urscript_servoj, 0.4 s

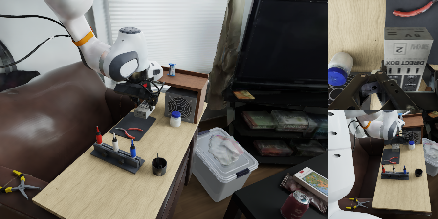R joints -3 38 -2 -111 14 164 -19, 682 -76 322, 28 0 -96, -1 100 0, 54. Camera 45 -392 744, 81 29 -52, 36 -93 4
servoj([-0.0585, 0.6638, -0.0365, -1.9388, 0.2492, 2.8664, -0.3339])
rq_move(100)

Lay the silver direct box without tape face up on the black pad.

servoj([-0.0363, 0.7913, -0.0351, -1.8453, 0.2628, 2.9191, -0.2980])
rq_move(215)
